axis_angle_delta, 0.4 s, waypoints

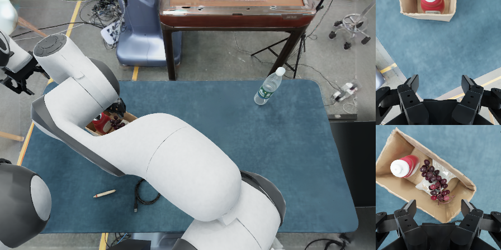R 535 274 250, 0 0 -100, 15 -99 0, 72. L 627 536 285, 2 6 -100, -90 44 0, 68. Camera 252 -17 883, 39 2 -92, 6 -100 0

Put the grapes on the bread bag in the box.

right position: 0.0 -0.2 0.2; rotation: -0.77 -0.49 -0.41 0.1
left position: 0.0 0.0 0.0; rotation: -0.87 0.44 0.24 0.1; gripper: 6.8
